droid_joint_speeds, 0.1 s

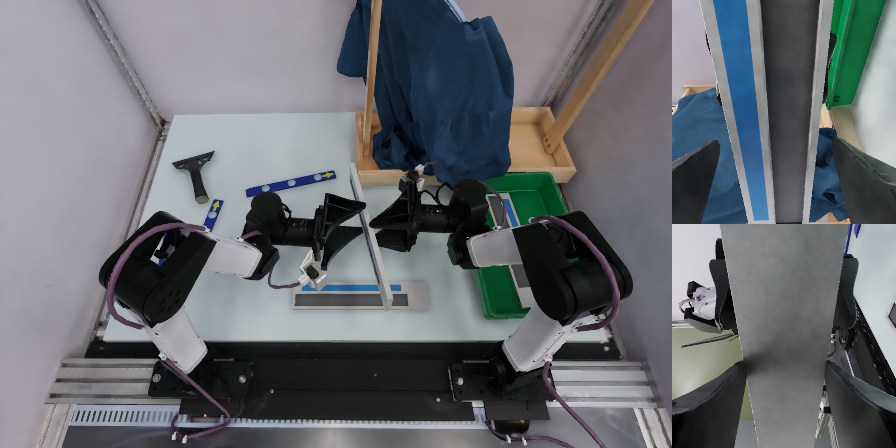R joints 17 100 34 62 -68 88, 257 -50 189, 8 100 -1, -2 -1 -100, 63. L joints -31 101 35 65 64 90, 277 -17 188, -9 -100 0, -3 1 -100, 87. Camera -126 11 858, 51 2 -86, 1 -100 -2

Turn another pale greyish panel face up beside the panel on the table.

[0.00, 0.00, 0.00, 0.00, 0.00, 0.00, 0.75, 0.00, 0.00, 0.00, 0.00, 0.00, 0.00, 0.47]
